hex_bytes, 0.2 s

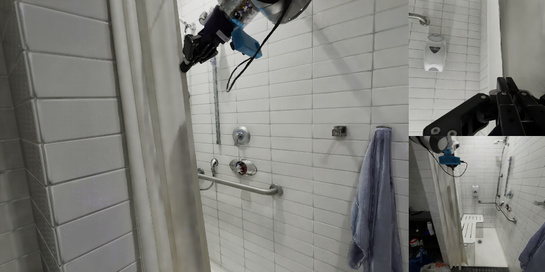R -45 -119 577, -71 55 44, -52 1 -85, 5. Camera 895, -1 12 99, 100 7 0

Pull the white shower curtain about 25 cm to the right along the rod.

8038047FF800800800FFF
